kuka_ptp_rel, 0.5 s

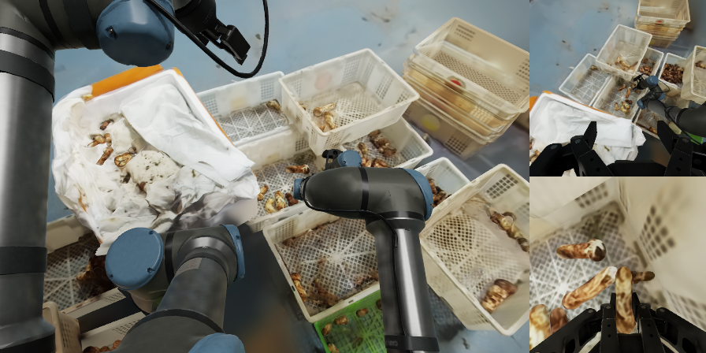R joints -56 -175 -65 -15 99 -1, 704 129 70, 15 28 -95, 59 -80 -14, 26. L joints -46 -55 -109 -86 72 41, 378 291 857, 48 0 -88, -2 -100 -1, 88. Camera 0 -84 1250, 42 31 -85, 59 -80 0

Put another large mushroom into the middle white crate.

R: PTP_REL {A1 0.07, A2 0.13, A3 -0.17, A4 0.00, A5 -0.08, A6 0.04}
R: GRIP(26.2)
L: GRIP(87.6)
